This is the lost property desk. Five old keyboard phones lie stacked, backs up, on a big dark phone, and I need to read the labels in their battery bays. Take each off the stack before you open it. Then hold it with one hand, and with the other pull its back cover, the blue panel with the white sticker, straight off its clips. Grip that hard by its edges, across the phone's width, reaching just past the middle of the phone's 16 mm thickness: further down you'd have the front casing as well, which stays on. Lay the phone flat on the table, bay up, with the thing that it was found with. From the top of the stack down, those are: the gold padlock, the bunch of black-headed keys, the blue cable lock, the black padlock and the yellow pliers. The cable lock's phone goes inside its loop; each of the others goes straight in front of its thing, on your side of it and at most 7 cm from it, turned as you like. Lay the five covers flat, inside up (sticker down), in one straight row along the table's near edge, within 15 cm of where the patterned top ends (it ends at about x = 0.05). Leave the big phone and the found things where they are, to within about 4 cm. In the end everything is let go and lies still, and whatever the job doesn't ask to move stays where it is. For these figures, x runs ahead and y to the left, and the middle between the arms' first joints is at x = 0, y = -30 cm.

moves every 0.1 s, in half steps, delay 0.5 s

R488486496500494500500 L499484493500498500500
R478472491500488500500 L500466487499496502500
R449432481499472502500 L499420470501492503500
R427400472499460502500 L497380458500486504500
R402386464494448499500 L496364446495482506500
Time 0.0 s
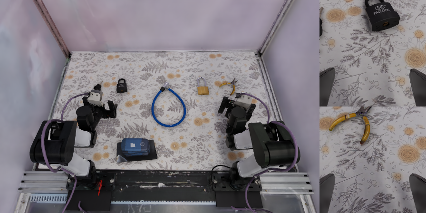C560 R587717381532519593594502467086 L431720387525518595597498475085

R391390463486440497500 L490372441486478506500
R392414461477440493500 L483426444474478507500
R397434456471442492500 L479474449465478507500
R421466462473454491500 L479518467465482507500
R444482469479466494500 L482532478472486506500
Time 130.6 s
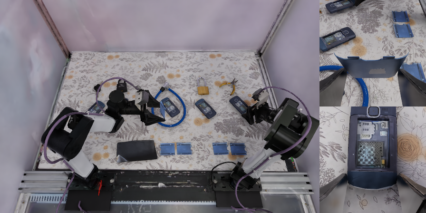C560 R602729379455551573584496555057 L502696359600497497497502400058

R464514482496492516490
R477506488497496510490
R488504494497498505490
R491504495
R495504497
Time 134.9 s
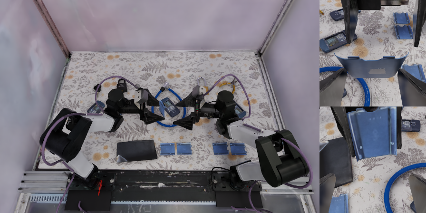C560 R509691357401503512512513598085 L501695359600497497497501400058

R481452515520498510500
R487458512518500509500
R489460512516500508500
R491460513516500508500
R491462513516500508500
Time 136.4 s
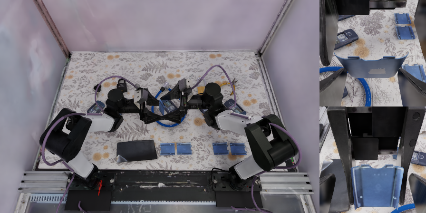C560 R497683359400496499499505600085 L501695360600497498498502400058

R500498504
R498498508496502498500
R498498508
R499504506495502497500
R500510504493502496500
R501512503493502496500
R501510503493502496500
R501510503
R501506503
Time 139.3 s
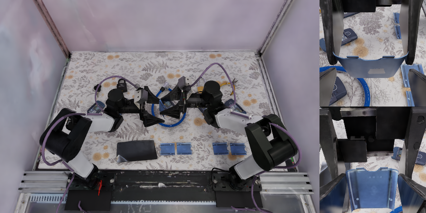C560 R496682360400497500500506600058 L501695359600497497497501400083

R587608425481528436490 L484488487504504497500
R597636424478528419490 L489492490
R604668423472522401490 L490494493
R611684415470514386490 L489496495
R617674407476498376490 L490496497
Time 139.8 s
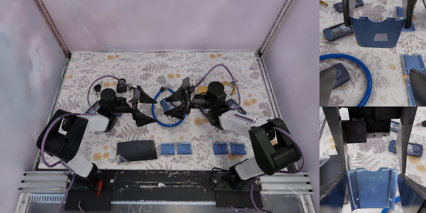C560 R502684359400501505506507600058 L493696361600498499499499400084

R620656400483482370490 L492496498
R623644403486468372490 L496492500
R625642409486458376490 L498494499
R609624427489464402490
R586600450493472429490
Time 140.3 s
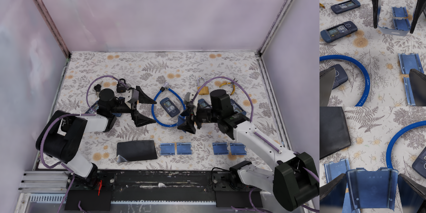C560 R516701350412544519525507597058 L492696360600498497497500400084

R560574470498482459490
R545568473496488473490
R530554477497492485490
R519540480496494491490
R514528480496494494490
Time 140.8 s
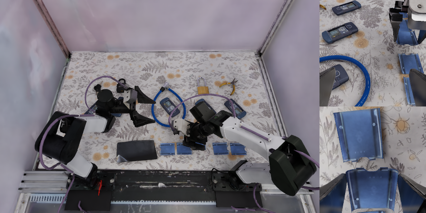C560 R529726336456590503510502599058 L492695359600497497497501400084

R515522479496494494490
R517520475495494493490
R521518472493494492490
R519518471493494492490
R520518470493494492490
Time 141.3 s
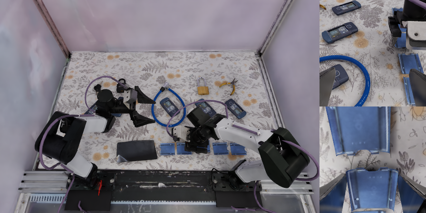C560 R534734335467594502507500600058 L492695359600497497497501400084

R518516473493496492490
R514508482496496495490
R511504488496498495490
R511504488496498495490
R511504488
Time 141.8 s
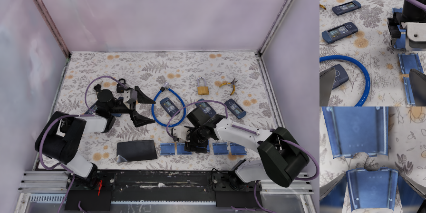C560 R534735335467594502506500600058 L492695359600497497497501400084

R508504488
R507504490
R506504492
R505504494
R505504494
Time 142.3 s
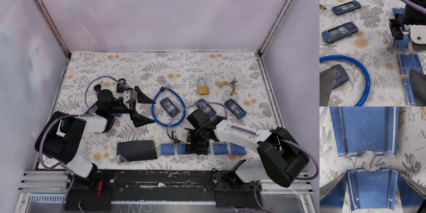C560 R534736334468595501504500600058 L492695359600497497497501400084

R505504494
R505504494
R505504494
R505504494
R505504494
R505504496
R505504496
R505504496
R505504496
R505504496
R505494496498502499528
R505484496498502499528
R505458496498502499527
R500500500500500500500
R500500500500500500500
R488502514504500505500
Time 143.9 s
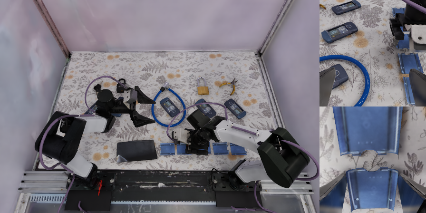C560 R535736333469595500504501600058 L492695359600497497497501400084

R486502515506500505500
R486502515506500505500
R487492516506500505500
R486482518505502507500
R486456518505502507500
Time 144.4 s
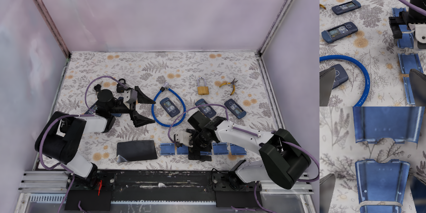C560 R538736329473596495503506600085 L492695359600497497497501400084

R485430521505502507500
R483404525507502508500
R475386537512502513500
R476390535512502513500
R484402528508502511500
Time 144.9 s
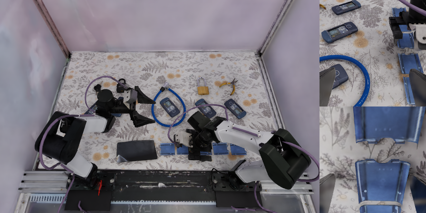C560 R538736329474596495503506600085 L492695359600497497497501400084

R486428522506502510500
R486448522506502510500
R484462523508502511500
R479466528512502513500
R475466532512502515500
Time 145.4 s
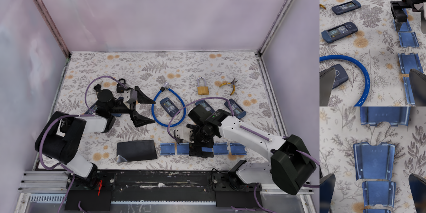C560 R538723330474597495502506600085 L492695359600497497497501400084

R471468535514504516500
R470468536514504516500
R473470531514502516500
R479480523510502512500
R486492511505500507500
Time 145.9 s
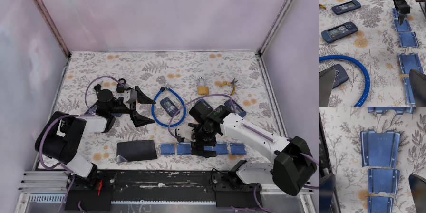C560 R540719328477597491502509600085 L492695359600497497497501400084

R490500506
R495502502
hold
hold
hold
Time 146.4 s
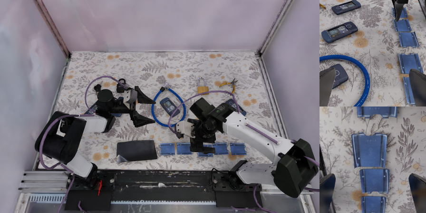C560 R538715332472596497503504600085 L492695359600497497497501400084

hold
hold
hold
hold
hold
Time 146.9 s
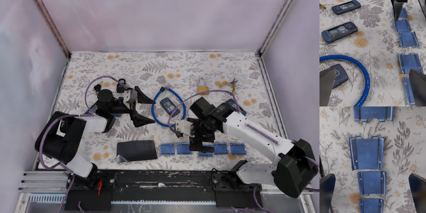C560 R537715332471596498502503600085 L492695359600497497497501400084

hold
hold
hold
hold
hold
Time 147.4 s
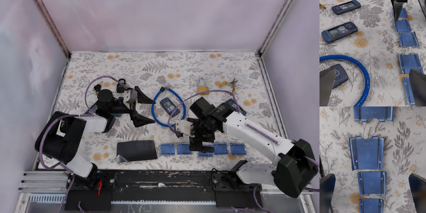C560 R537715332471596498502503600085 L492695359600497497497501400084

hold
hold
hold
hold
hold
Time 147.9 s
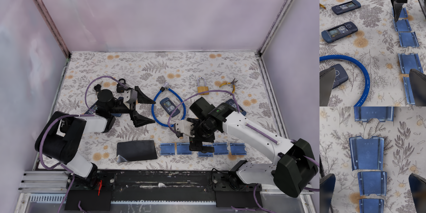C560 R537715332471596498502503600085 L492695359600497497497501400084

done
